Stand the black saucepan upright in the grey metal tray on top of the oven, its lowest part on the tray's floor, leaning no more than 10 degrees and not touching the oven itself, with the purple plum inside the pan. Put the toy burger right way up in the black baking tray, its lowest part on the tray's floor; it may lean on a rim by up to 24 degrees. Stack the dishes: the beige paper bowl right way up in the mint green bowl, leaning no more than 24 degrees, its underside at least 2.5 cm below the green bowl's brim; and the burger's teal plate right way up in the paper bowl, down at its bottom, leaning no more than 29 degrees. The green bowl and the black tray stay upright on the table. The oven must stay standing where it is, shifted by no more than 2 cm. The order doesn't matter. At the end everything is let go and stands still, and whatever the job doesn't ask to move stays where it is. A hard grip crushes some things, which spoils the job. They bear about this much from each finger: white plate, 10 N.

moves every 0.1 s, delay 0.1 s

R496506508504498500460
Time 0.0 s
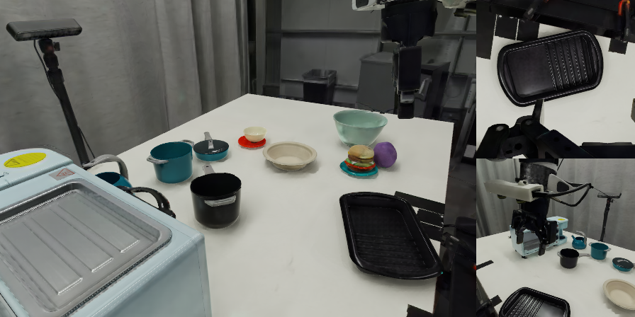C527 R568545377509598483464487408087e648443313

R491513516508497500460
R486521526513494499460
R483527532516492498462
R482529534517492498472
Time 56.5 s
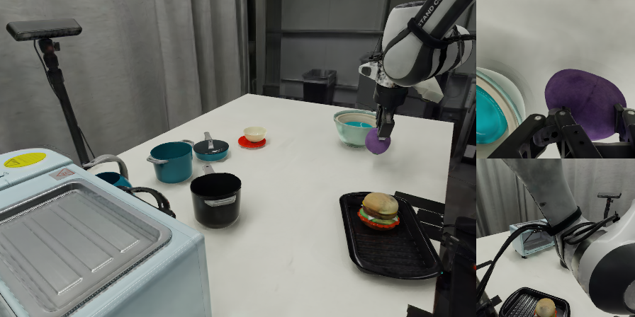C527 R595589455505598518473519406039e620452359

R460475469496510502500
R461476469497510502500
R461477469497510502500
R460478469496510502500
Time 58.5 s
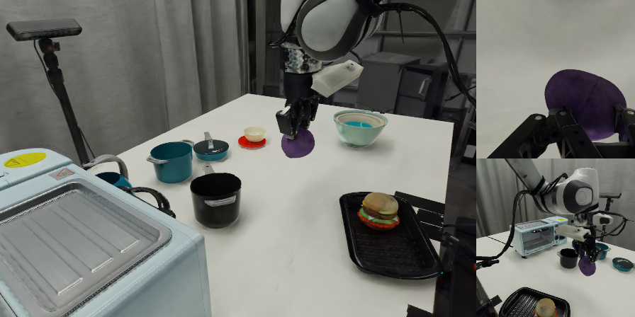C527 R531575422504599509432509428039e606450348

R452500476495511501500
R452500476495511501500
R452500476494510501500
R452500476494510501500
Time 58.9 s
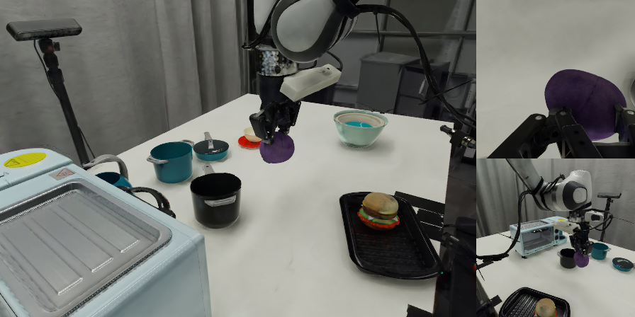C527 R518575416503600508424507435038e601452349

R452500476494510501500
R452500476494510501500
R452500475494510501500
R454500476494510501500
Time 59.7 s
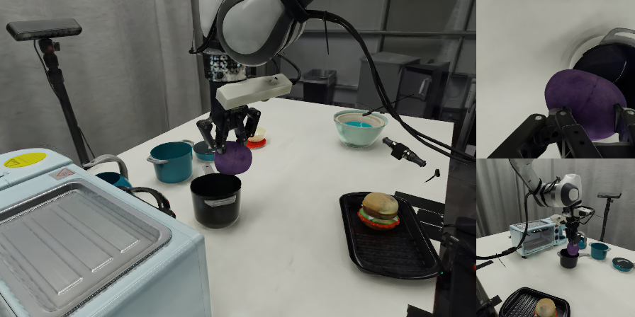C527 R495575405501600505414503448038e590458351

R484499489495504500500
R485499488495504500500
R486499488495503500500
R486499487495503500500
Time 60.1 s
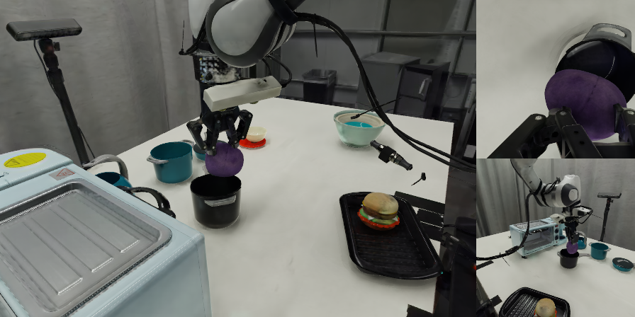C527 R490575403500600504412502452038e587460351

R487499488495503500500
R491499489495502499500
R491499490495502499500
R491499489495502499500
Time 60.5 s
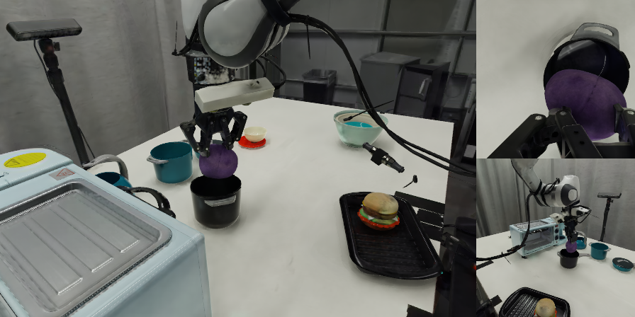C527 R487575402500600504411502454038e586462351

R492499490495501500500
R494499491496501500500
R496499492496501500500
R497498492496501500500
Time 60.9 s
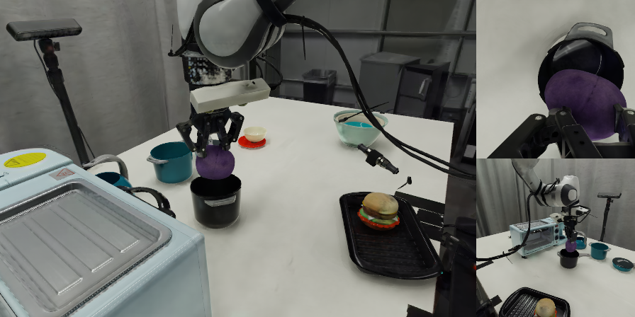C527 R485575401500600504411502455038e585462352

R497498493496500499500
R498498493496500499500
R498499493496500500500
R498499495497499500500
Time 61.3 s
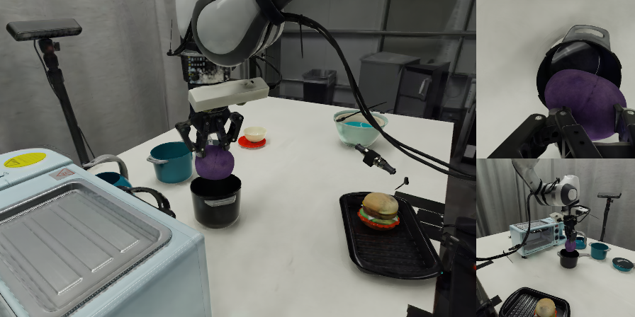C527 R485575400500600502410501456038e585462352

R499500497
hold
hold
hold
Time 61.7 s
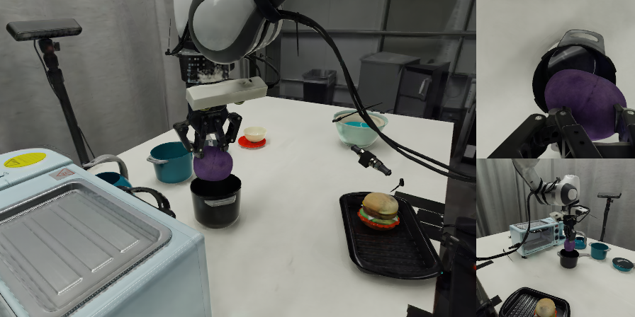C527 R484575399501600500411501455038e585463352

hold
hold
hold
hold
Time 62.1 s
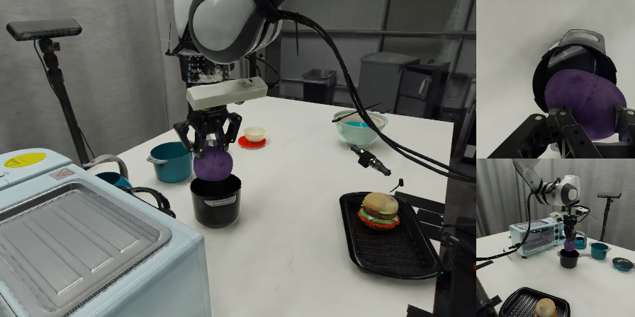C527 R485575399501600500411500455038e584463352

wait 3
R502506503
R503512507
R502519507
R501524507
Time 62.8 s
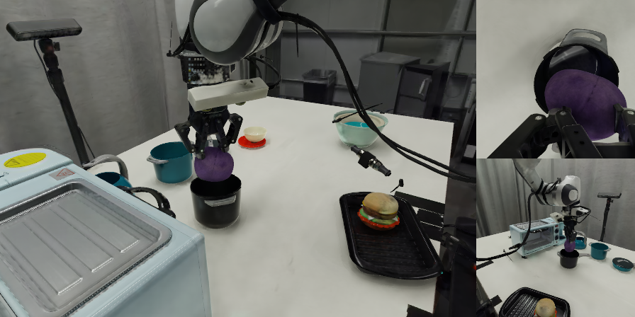C527 R485576400501600499411501455038e584463353

R499534505
R498543504
R498544504
R500542504
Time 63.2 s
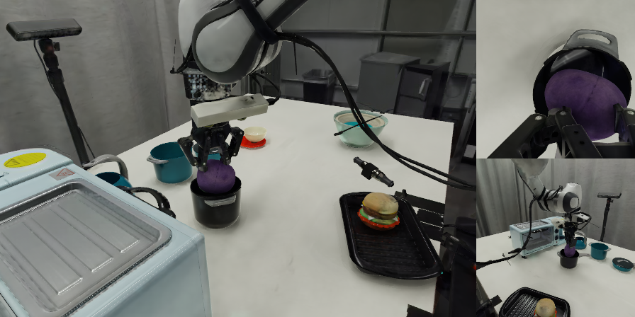C527 R486583400501600498411500455038e582466355

R501537505503500501500
R501527505504500501500
R501518505504499500500
R502509504504499500500
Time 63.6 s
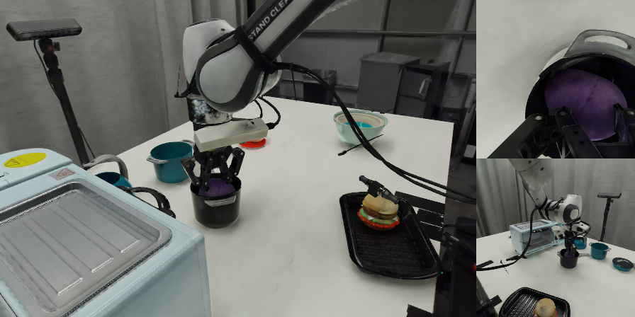C527 R485595400501600496410499456038e579471358

R503503503505499500500
R502501504505499501500
R502501504505499500500
R503501504505499500534
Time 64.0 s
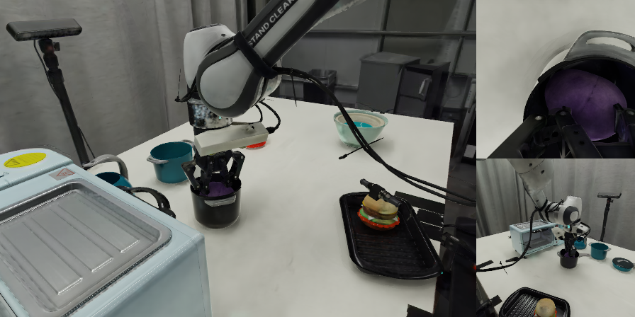C527 R485597400501600496410499456038e579472358

R503501504505499500534
R503501504505499500531
R504500503504500500522
R503499501502500500513
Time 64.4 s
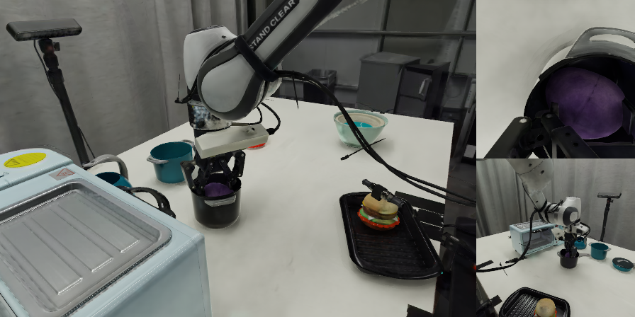C527 R485598401500600498411500455064e578472358

R503497500
R503496500
R502496500
R502497500
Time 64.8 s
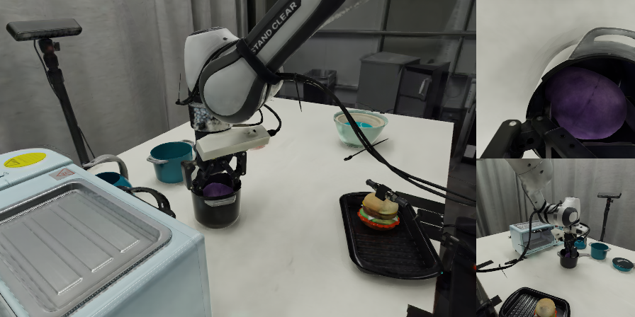C527 R486598401500600500411500454072e578472357

R501498499
hold
hold
hold
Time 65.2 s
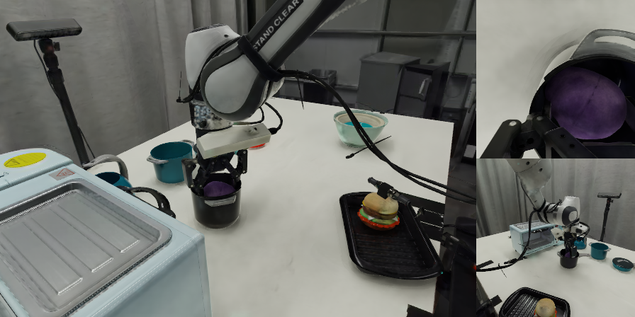C527 R486597401500600500411500455072e579470356

R499490500
R499478500
R500465500
R503455499
R513455501498504500500
R523459502497508501500
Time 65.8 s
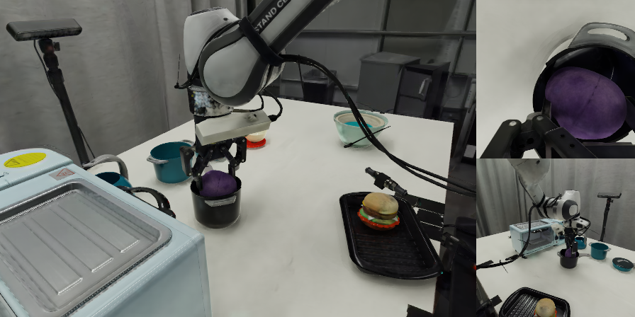C527 R486589402500600502411500455072e581467355

R528474502496510502500
R529486501496509502500
R524495500496507501500
R517499498497506502500
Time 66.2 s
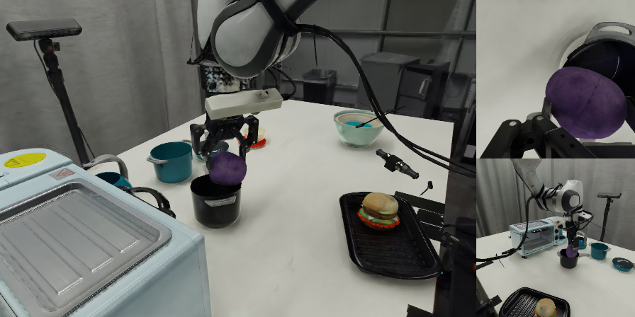C527 R492580404499600501408499461072e587461352

R511501498498505502500
R509501498498505502500
R508500499498505503460
R508499500497505503460
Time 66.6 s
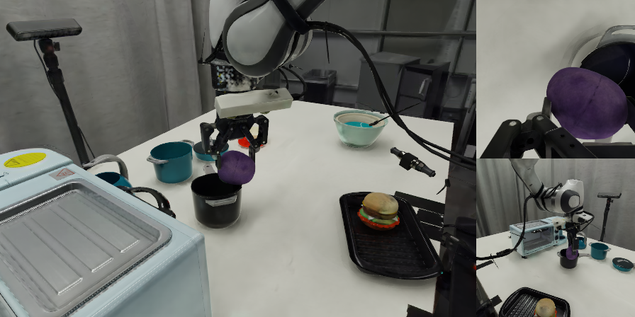C527 R497580405498600501406499467071e590459351

R507499500497504503460
R505499500498503502469
R501499499498501502478
R499499498498501502487
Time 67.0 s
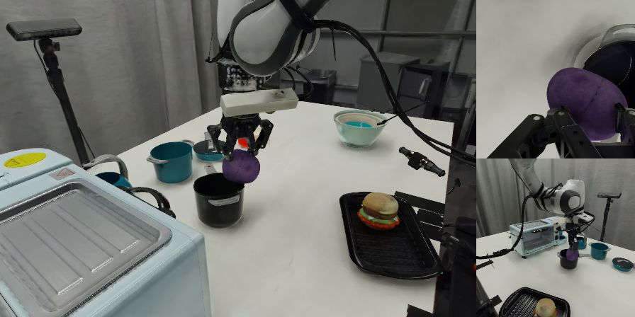C527 R499580405498600500405498470041e591458351

R497499498498501502488
R497499498498501502488
R497499499
R498499499
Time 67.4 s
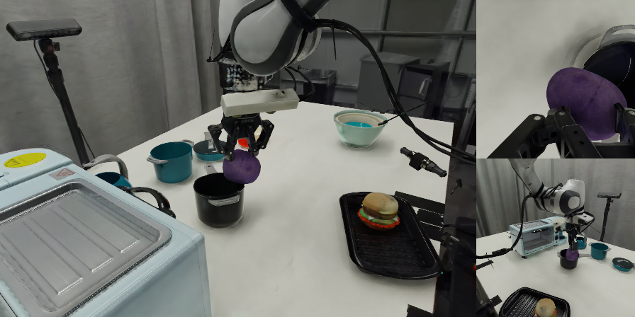C527 R499580405497600499404497471040e591458351

hold
hold
hold
hold
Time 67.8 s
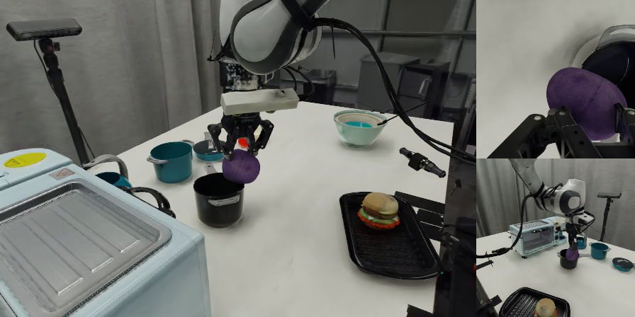C527 R499580405496600499404496471040e591458351

hold
hold
R499511500
R499522500
R500532500
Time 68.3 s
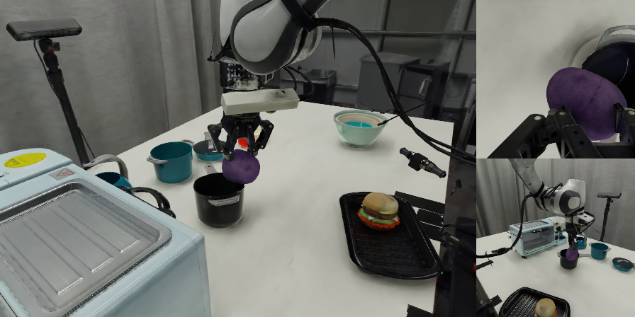C527 R499581405496600498405495471040e591458351

R500540501
R499541502
R499540502
R500536501
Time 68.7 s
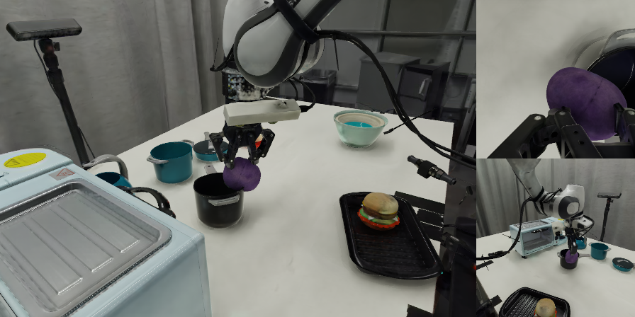C527 R499585404495600499405494471039e590459352

R502536500
R502535500
R502535500
R502535501
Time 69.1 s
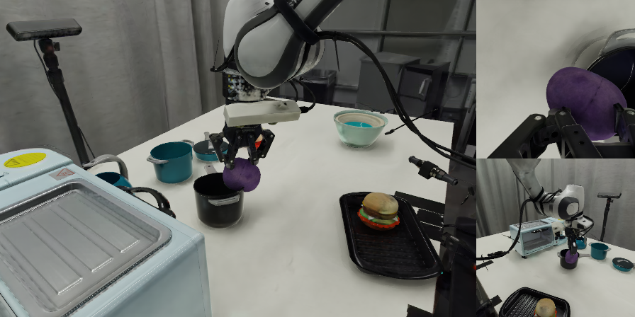C527 R499585404494600499405494471039e591458352

R502535501
R502535501
R502535501
R502535501
R502535501
R502535501
R502535501
R502535501
R502522500
R502510499
R499490493
R496469487
R492451478499499497490
R489439471499499497490
R487433468
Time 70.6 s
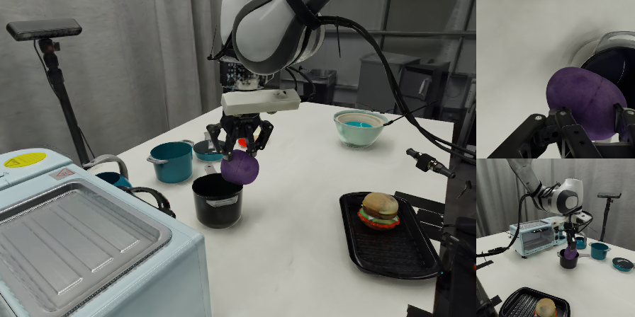C527 R498577402494600499405494469039e593456349

R487431468
R488433468
R487435467499501498490
R484440463
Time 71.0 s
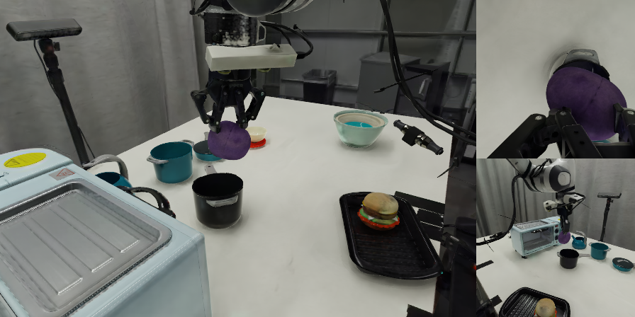C527 R493557392494600499406494467038e598451341

R481444459
R480456458
R479466459500502498490
R480474463
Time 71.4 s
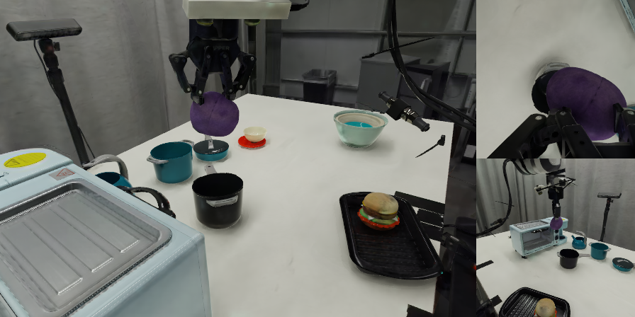C527 R488541379494600498406494466038e601448336

R480481464500501497490
R480484464500501497490
R480486464500501497490
R478491463501502497490
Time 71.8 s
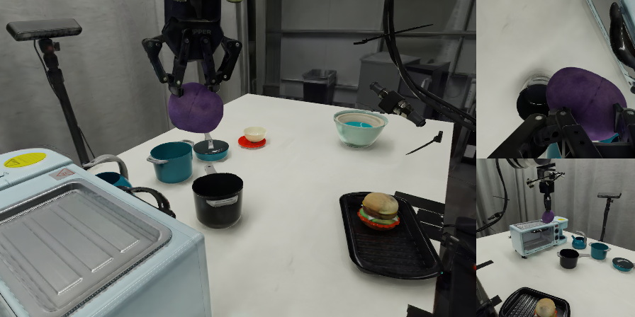C527 R483534367494600498407493464038e601448333

R477495463501502497490
R475498464501502497490
R474501464501502497490
R473503465502502497490
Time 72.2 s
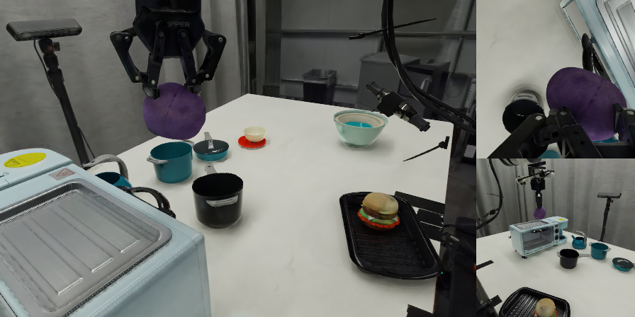C527 R477531353493600496407492463038e599448331

R472504466502501497490
R473504468502501497490
R475504472502502497490
R478504478502502497490
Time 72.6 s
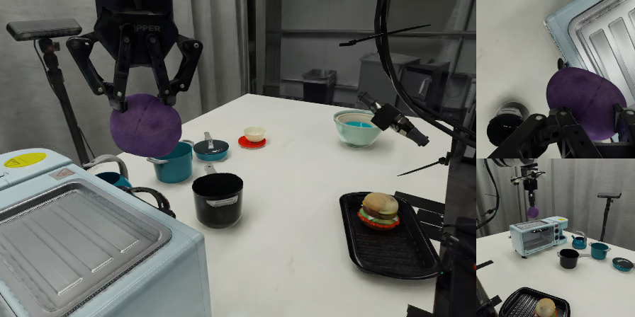C527 R472531340493600496408492462038e595449329

R481504484502502497490
R483503489502503497490
R485503493503503497490
R487503495503503497490
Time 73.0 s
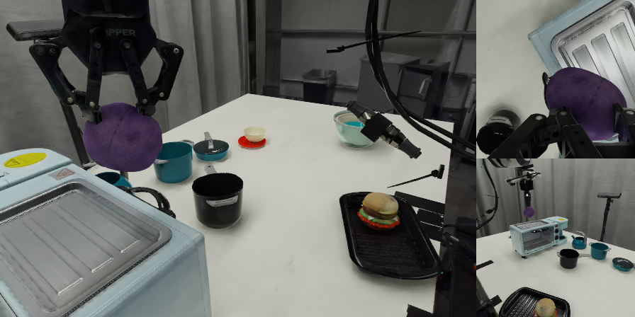C527 R468531333493600496408492461038e592451329

R488504496503503497490
R489504497502503497490
R489504497502502497490
R489504497503502497490
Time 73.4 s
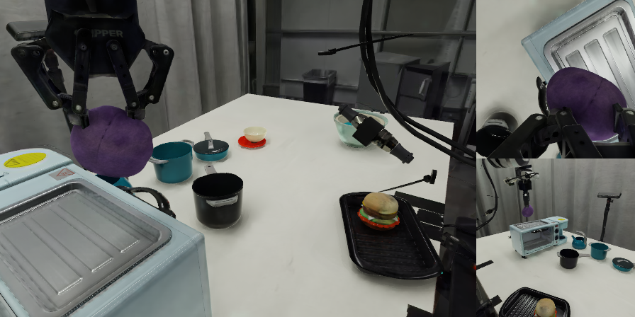C527 R466531330494600496408493461038e590452328

R489504498503503497490
R491504500503503497490
R492504502502503497490
R493504504502503497490
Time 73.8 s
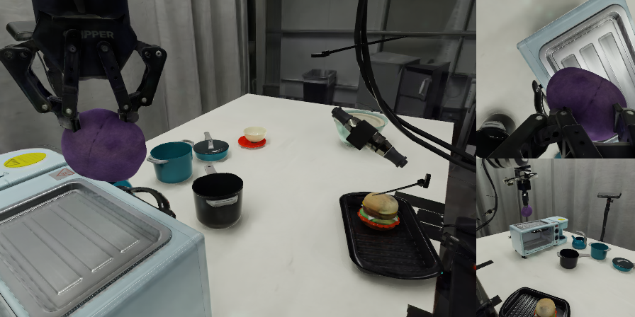C527 R465531328494600496408493461038e589452328

R494504505503503498490
R494504505503503498490
R494504505503503498490
R494503503502502498490
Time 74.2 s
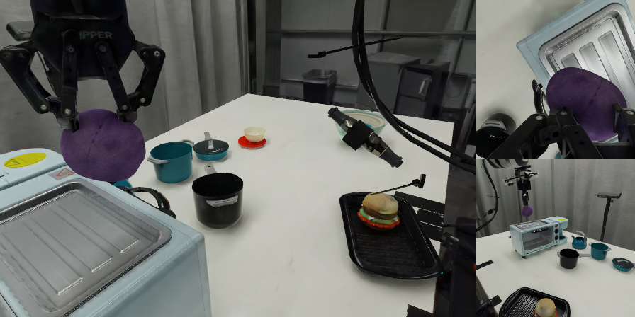C527 R465531328495600497408494462037e588453328

R495502502
R497501502
R499500502
hold
